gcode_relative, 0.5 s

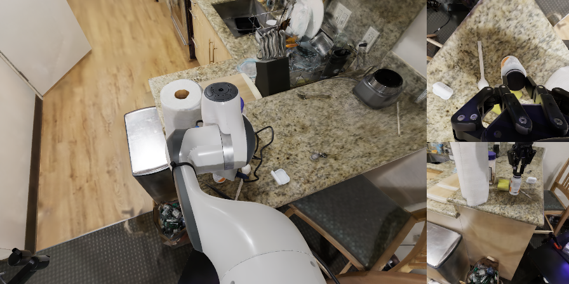R 410 287 142, 2 0 -100, 0 100 0, 37. Camera 102 179 804, 49 21 -85, 39 -92 0

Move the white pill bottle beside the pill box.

G91 G1 X49.5 Y-47.5 Z5.1 A-0.1 B0.1 C-12.4 S0.0
